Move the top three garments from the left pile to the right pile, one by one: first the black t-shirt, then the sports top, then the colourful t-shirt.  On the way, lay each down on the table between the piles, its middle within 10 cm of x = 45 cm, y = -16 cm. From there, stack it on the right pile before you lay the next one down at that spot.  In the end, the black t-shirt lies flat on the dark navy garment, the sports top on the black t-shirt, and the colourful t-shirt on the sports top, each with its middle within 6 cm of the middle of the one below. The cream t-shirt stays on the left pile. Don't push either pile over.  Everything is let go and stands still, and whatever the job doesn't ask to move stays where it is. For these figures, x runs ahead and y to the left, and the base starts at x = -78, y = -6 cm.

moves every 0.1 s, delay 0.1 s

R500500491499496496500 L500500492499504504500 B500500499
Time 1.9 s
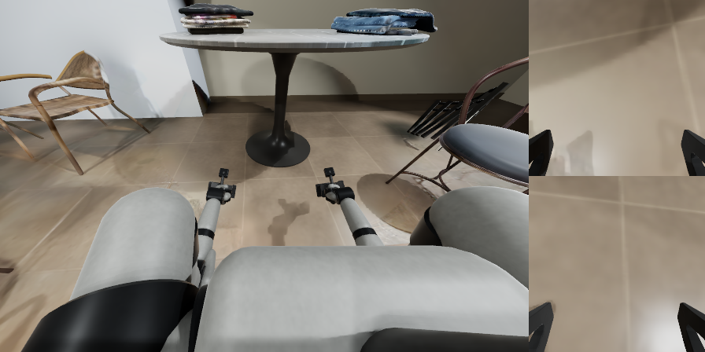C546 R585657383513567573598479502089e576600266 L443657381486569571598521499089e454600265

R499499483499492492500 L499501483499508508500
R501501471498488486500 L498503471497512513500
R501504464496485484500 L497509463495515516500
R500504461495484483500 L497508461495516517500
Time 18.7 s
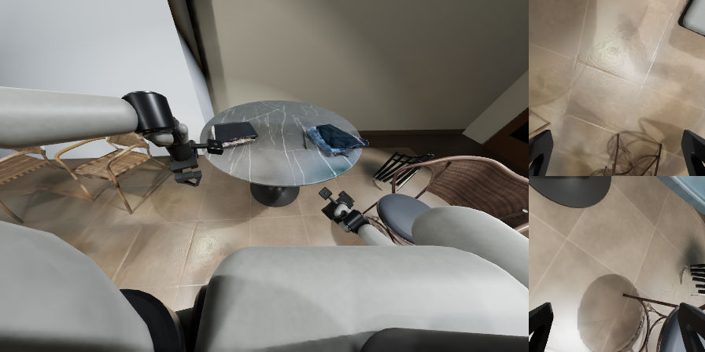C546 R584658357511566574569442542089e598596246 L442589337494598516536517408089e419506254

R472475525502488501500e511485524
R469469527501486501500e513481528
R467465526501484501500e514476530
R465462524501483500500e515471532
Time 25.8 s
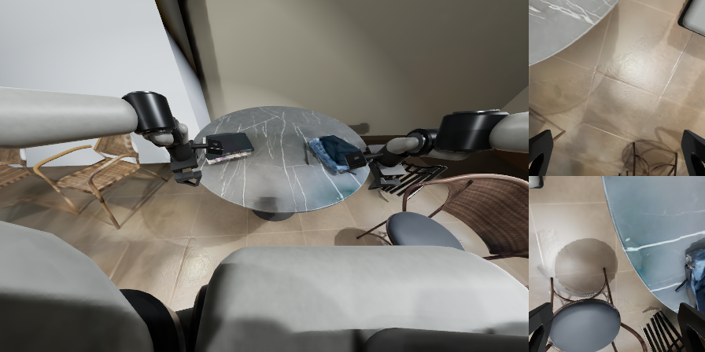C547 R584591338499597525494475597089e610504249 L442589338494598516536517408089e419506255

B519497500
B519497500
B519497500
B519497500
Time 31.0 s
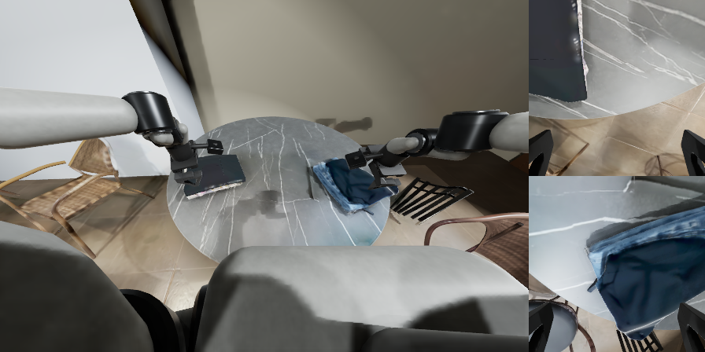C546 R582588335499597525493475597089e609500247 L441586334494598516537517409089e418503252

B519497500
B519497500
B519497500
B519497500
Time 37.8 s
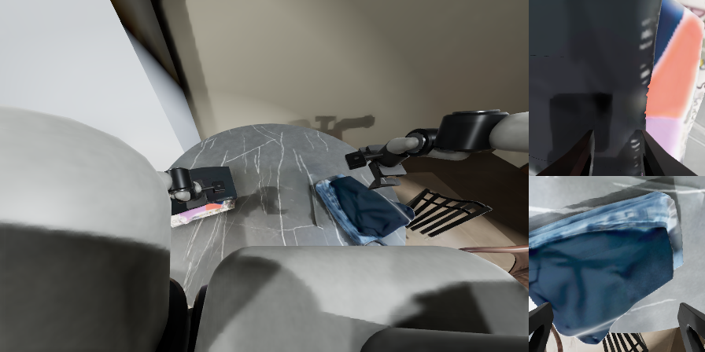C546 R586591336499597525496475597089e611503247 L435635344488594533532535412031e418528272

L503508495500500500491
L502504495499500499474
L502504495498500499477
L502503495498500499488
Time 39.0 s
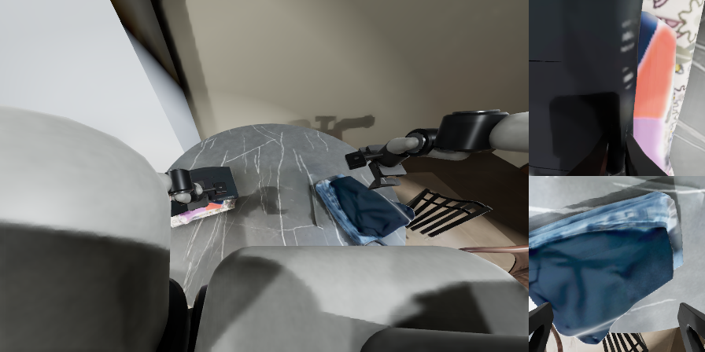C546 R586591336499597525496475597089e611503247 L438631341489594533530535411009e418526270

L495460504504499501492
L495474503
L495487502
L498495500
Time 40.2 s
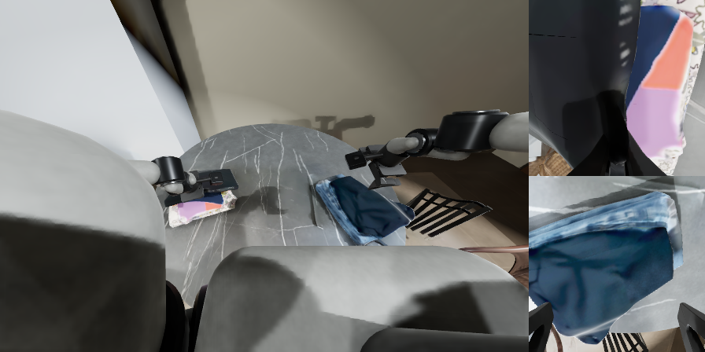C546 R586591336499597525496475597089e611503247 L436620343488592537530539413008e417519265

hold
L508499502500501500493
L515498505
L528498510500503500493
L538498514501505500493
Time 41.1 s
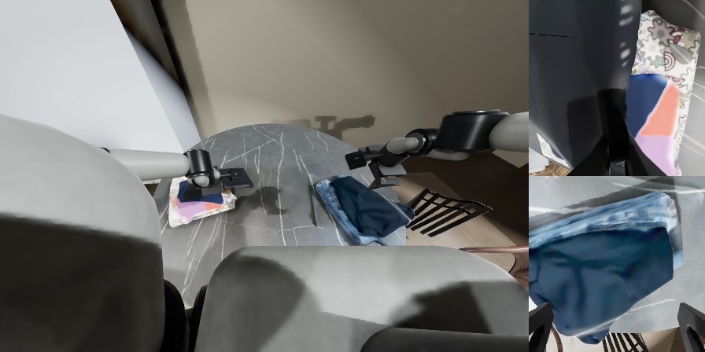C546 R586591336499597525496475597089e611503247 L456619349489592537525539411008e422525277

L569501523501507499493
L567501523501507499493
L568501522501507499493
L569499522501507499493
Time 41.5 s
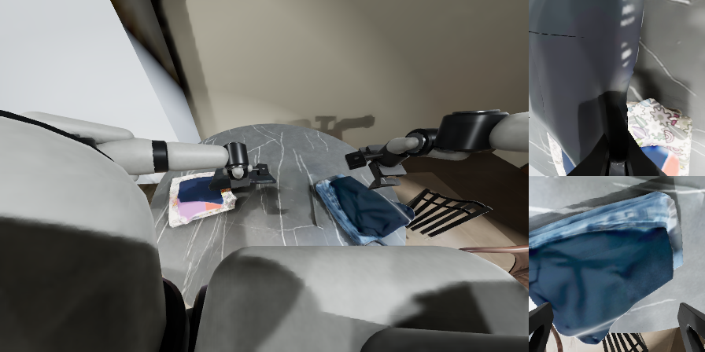C546 R586591336499597525496475597089e611503247 L480619357492592539517540410008e432533291

L569499522501507499493
L569499522501507499493
L566509521501507499493
L563519519500507498493
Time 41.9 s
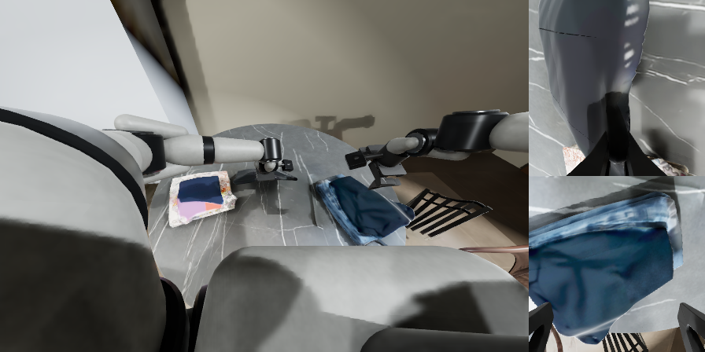C546 R586591336499597525496475597089e611503247 L504620366494592540510540409008e448540303

L543540511499504498493
L526554504498503498493
L512556498497502499493
L504549498
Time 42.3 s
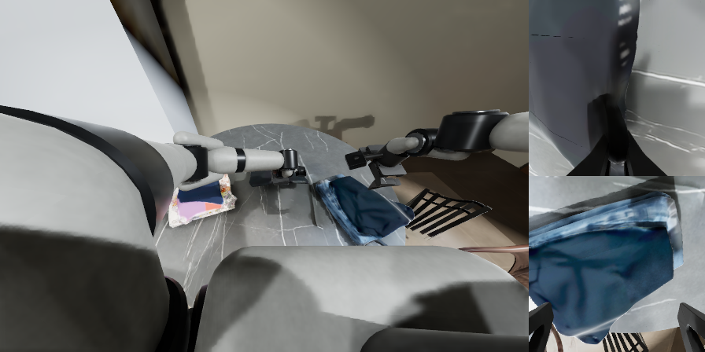C546 R586591336499597525496475597089e611503247 L518636370497592538506538408008e463550308

L504537499499500499493
L508530499
L507521500499501499493
L506514501
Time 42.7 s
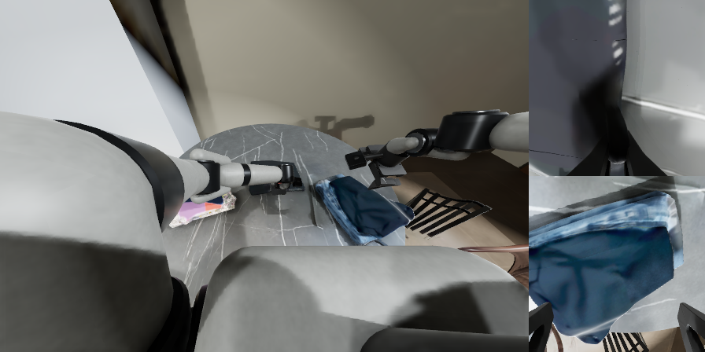C546 R586591336499597525496475597089e611503247 L517651369496593536507536407008e467558307

L506506500500501499523
L505503498500501499523
L505501498500501499518
L505500499
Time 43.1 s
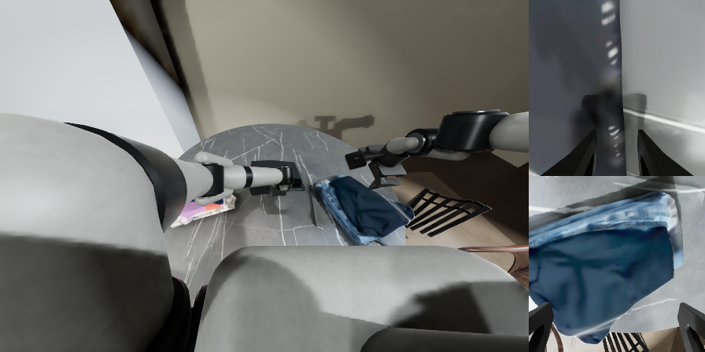C546 R586591336499597525496475597089e611503247 L517653370496593536507536407029e468560306

L504500500
L503500500
L504499499
L502500499
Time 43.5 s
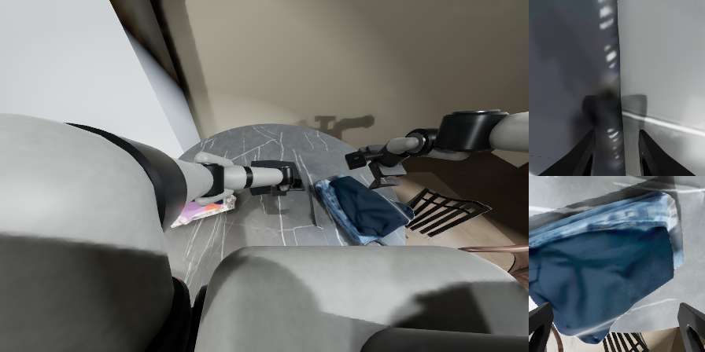C546 R586591336499597525496475597089e611503247 L518653370497593536506536407029e468560306

hold
hold
L502498500
hold
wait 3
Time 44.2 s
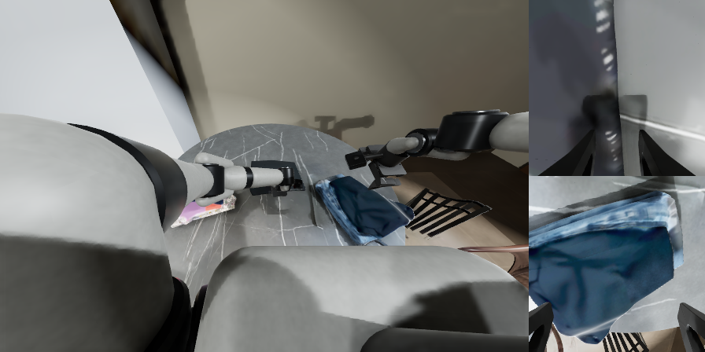C546 R586591336499597525496475597089e611503247 L519653370497593536506536407029e468560306

L499493499
L500487498
L499476496
L494467497
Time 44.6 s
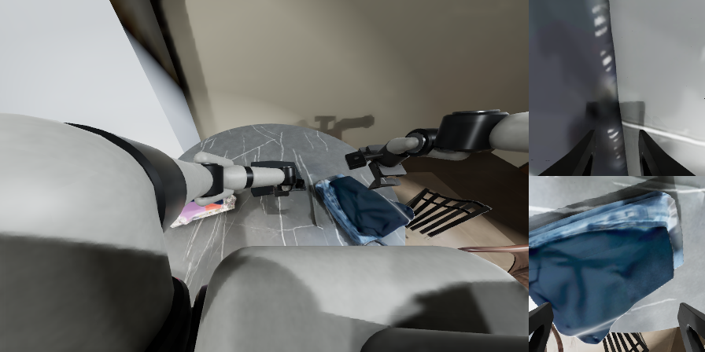C546 R586591336499597525496475597089e611503247 L521651368500593536505536407029e467559307

L492455498
L494448498
R495499503 L493438499
R489499505 L492432499
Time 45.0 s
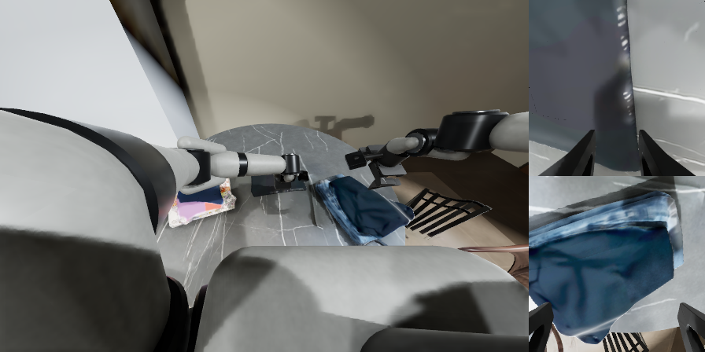C546 R586591336499597525496475597089e611503248 L521634366499593536505536407029e462549307

R479501509500500500492 L477434496500496501500
R471501514500499500492 L463441489499495501500
R459506517500498500487 L443464480498492501500
R453509519500499501491 L433479477498491501500
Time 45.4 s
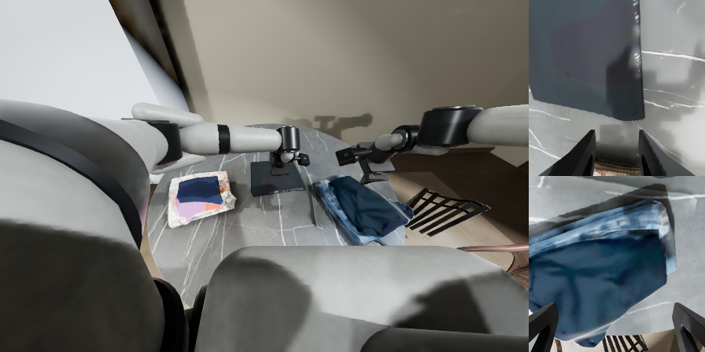C546 R579591340500597526496474597080e610504255 L514610361499594535507535406029e451534304

R448515521499499501485 L428492475497490501500
R447519521499498500490 L428497474497490501500e457475462
R449525521499498500486 L430499473497490501500e462474459
R448527520499499501491 L431496473498491501500
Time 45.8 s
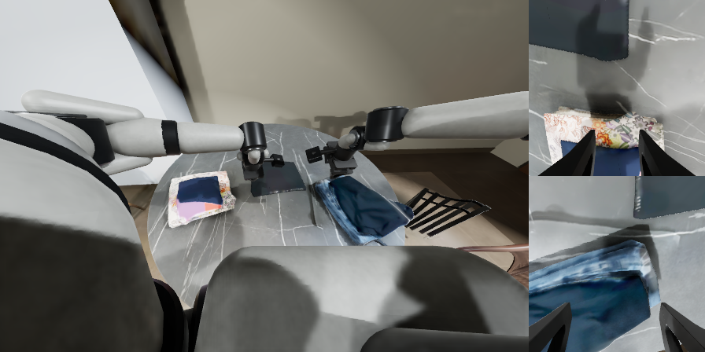C546 R559596349500597526495474596061e605509274 L488608351494595530518530406029e434526292

R449529520499499501486 L433495475498491500500
R449530520499499501491 L431496473498491500500
R452529518500499500488 L435497474498491500500
R455527517500499500493 L440495476498492500500
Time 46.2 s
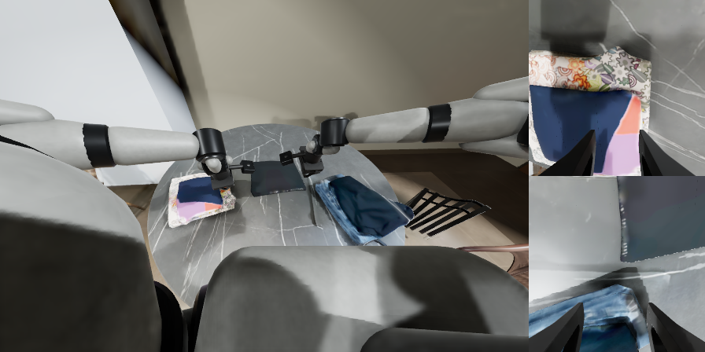C546 R541607358499597525495475597043e595520292 L463608341492596526529527408029e422518274

R461522514500499501491 L450495480498494500500
R468517514500499501494 L457495482499494500500
R477512510500500500494 L469496488500495500500
R483509507 L476497490499496500500
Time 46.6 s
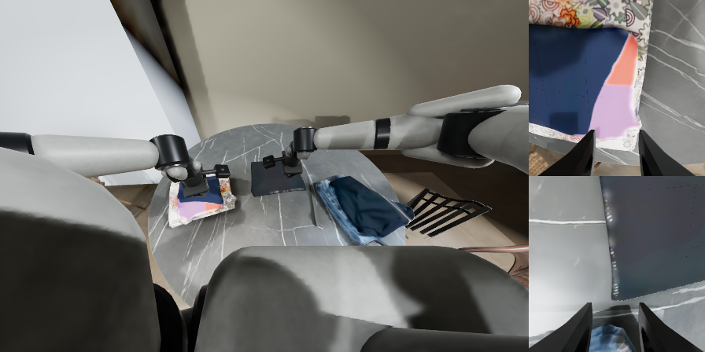C546 R526616365498597525495475597032e584529302 L443608333491597523537525410029e418512260

R490504503 L487497495
R497501501 L493496498
L496497500
R502499501 L497497500
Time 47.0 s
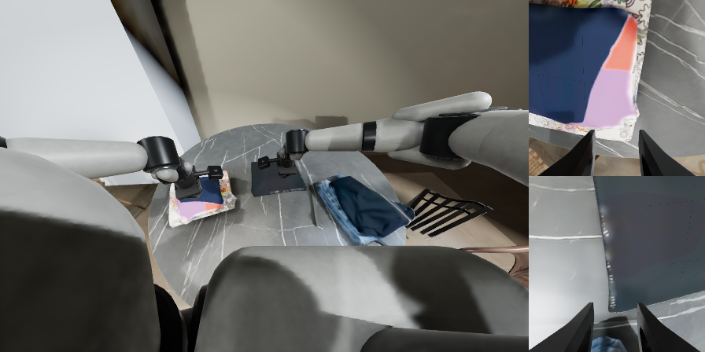C546 R523617365498597525494475597031e581532304 L441607332491597522537524410029e418511257

L497498499
L497497499
L497498499
L498498500
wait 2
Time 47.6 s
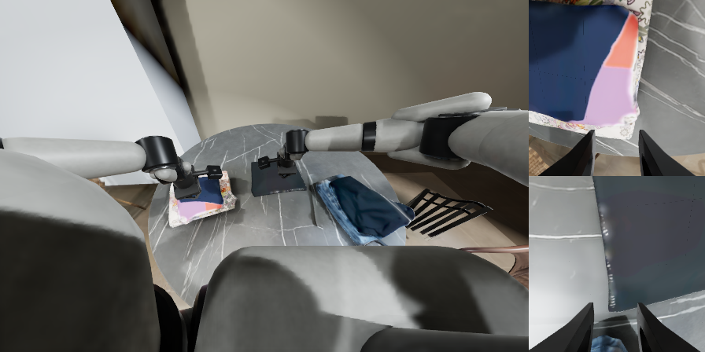C546 R524618365498597525494475597031e581532304 L441607332491597522538524411029e418511256

hold
R501507501501499500500
R502515502502498500500
R502526502503497500500
R501532502504497501500
R501540501505496501504
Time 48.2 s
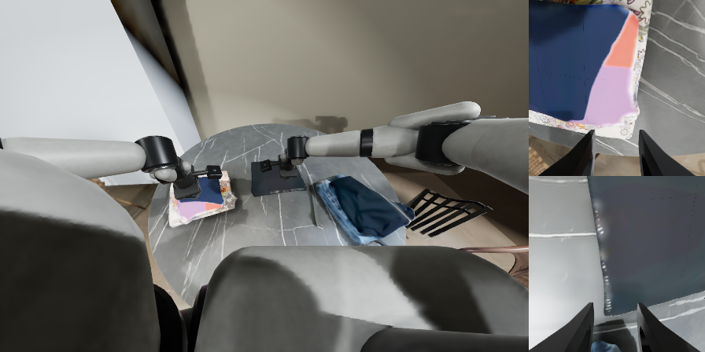C546 R526624367498596528493472596031e581536304 L441607332491597522538524411029e418511256

R501545502505496501500
R500545502503496501500
R498540503502497501500
R495531504502498501500
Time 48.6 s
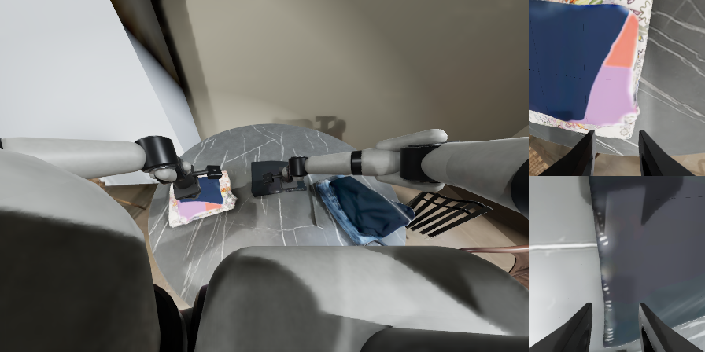C546 R528641369497594533490466594033e580547304 L440607332491597522538524411029e418511256

R493525505
R493518503
R493510504
R494506505
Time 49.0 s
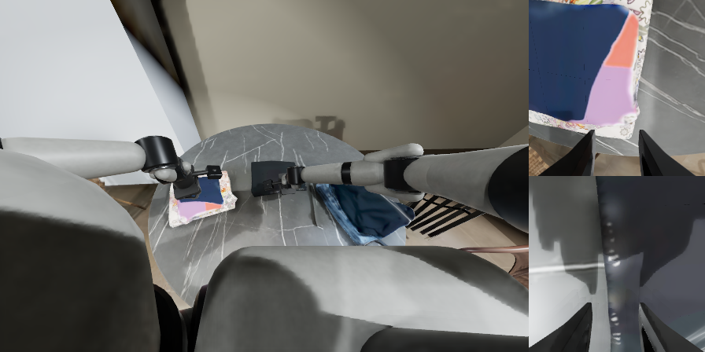C546 R528652370497594534489466593033e576554304 L440607332491597522538524411029e418511256

R494505508
R494503507501499501490
R494503506500499501490
R494502502500499501486
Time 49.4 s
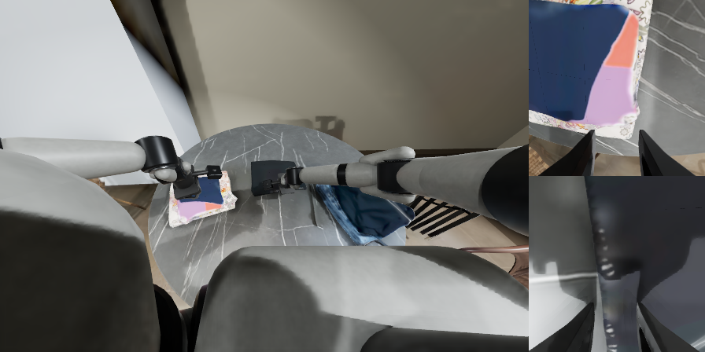C546 R527654374497594535489465593027e574556304 L440607332491597522538524411029e418511256

R495503499499499501493
R496503498
R496503497
R497502496
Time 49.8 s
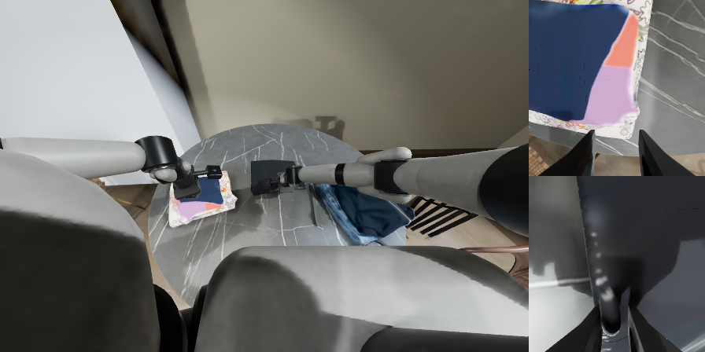C546 R527653375496593536490464593018e573557305 L440607332491597522538524411029e418511256

R497502496
R497502496
R497502496
R497502495
R498502496
R498501497
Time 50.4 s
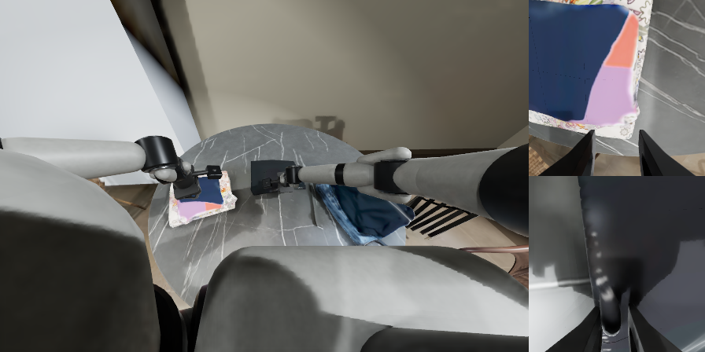C546 R526654375496593536489464593018e573557305 L440607332491597522538524411029e418511256

R498501497
R499501497
R499501497
R500500498
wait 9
R501501499500500500482
R501502499500500500482
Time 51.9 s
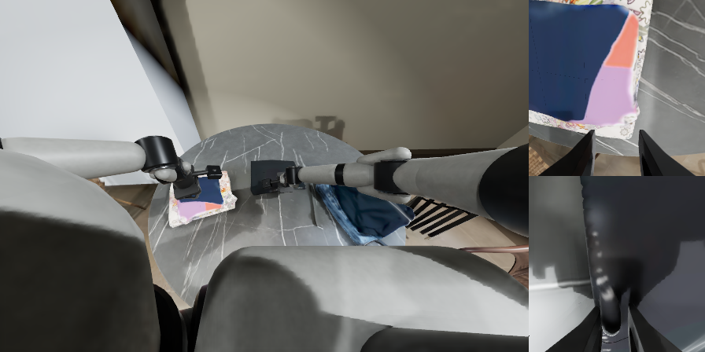C546 R526654375496593536489464593014e573557305 L440607332491597522538524411029e418511256

R501502499500500500491
R501501499500500500491
R501497499500500500491
R501493498
R502485499
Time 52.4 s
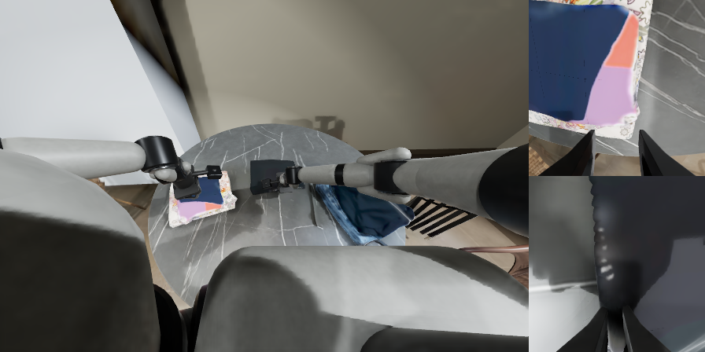C546 R526654375495593536488464592010e573556304 L440607332491597522538524411029e418511256

R501477501
R504466506503501500491
R506457511505502500491
R505448513505502499491
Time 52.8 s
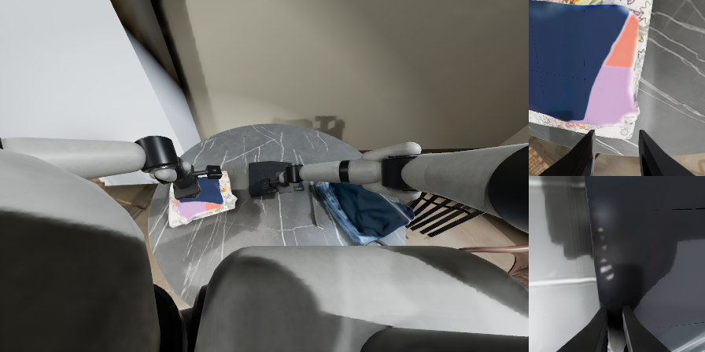C546 R524648371494594533487466593010e576552304 L440607332491597522538524411029e418511256

R505443513505501499491
R503441513505501500491
R505443512505502500491
R505450511505502500491
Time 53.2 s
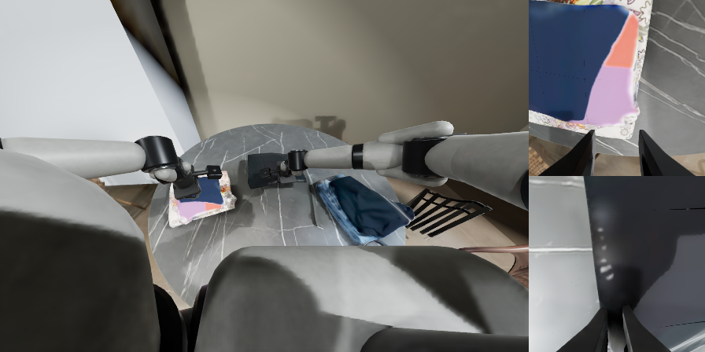C546 R524631371494594534487465593010e580542304 L440607332491597522538524411029e418511256

R504453512506501500491
R503468511505501500491
R503480510504502500491
R503487509503502500491
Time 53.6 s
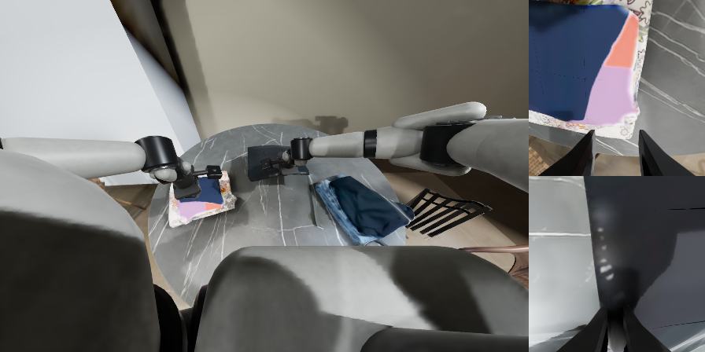C546 R525621372494593537487463592010e583535303 L440607332491597522538524411029e418511256

R502488509503501500491
R501487509503501500491
R501487509503501500491
R501489508503501500491
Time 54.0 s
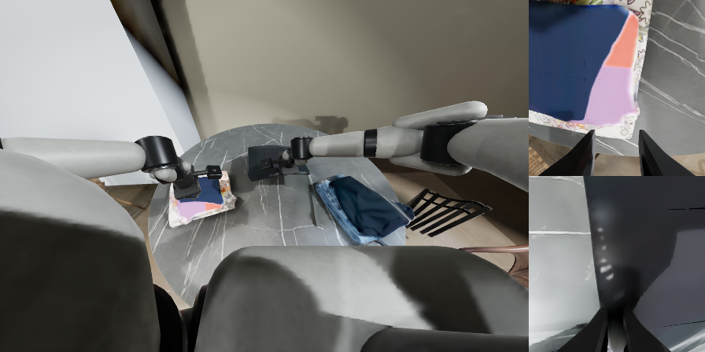C546 R525620373495593537487463592010e583534303 L440607332491597522538524411029e418511256

R502494505
R501497502
R500497502
R500498501
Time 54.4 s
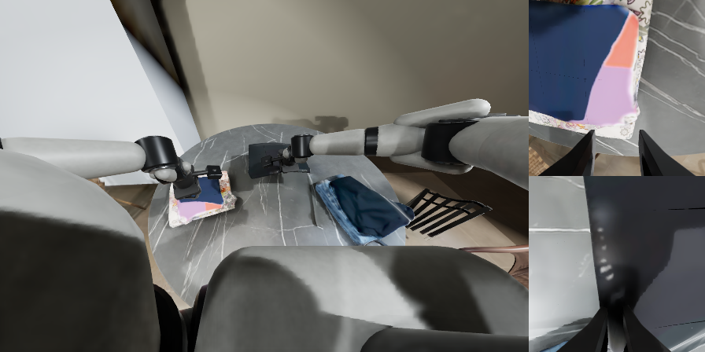C546 R526618374495592538488461591010e583534303 L440607332491597522538524411029e418511256

R499498501
R499498501
R499498500
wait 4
R507499495
R514499491
R527501485499501500491
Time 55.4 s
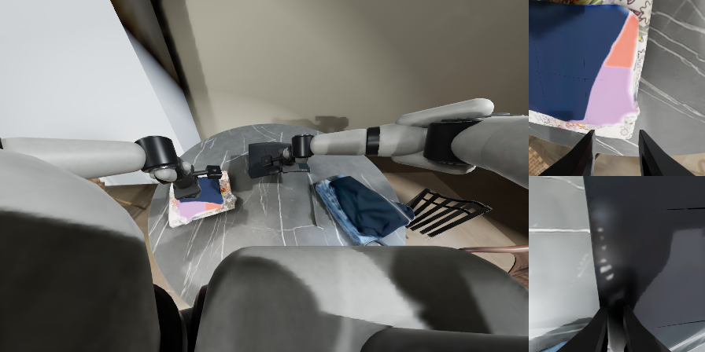C546 R526617373494592539488460591010e584533302 L440607332491597522538524411029e418511256

R535502481
R543503475499502500491 L498508501501500501500
R547502472 L496517502502500501500
R554502469500502500491 L495530503504500502500
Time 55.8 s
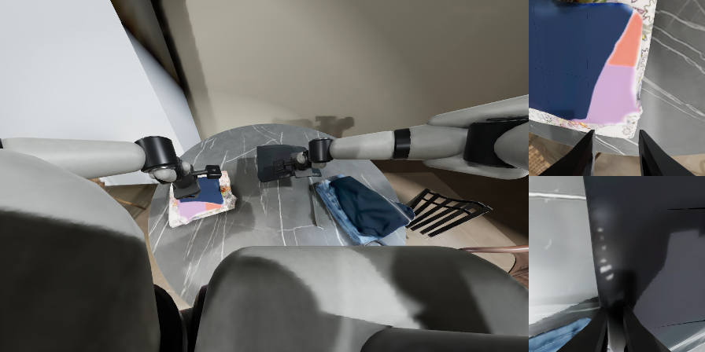C546 R539618365495592540489460591010e594529295 L439608333490597524538526411029e418512257

R559501467500503499491 L497539502504501501500
R561501466500503499491 L497547501503501501500
R560500466 L496549501503500502500
R560499466501502500491 L500545500
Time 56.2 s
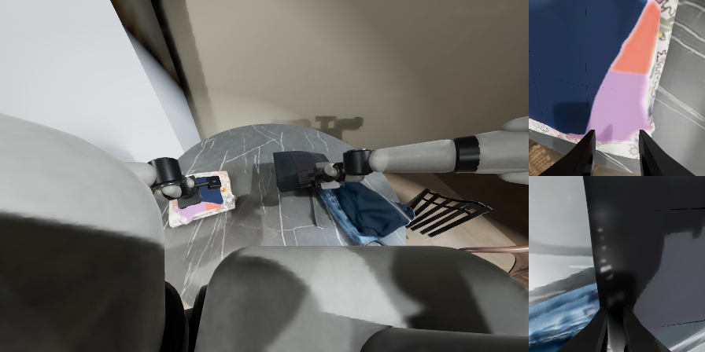C546 R563619349496592539491461592010e607521277 L435625335486594531537534414029e417519263

R561498467 L504538499
R560499467501502500491 L504524502
R559499466 L504516502
R558500465501503500491 L503510506
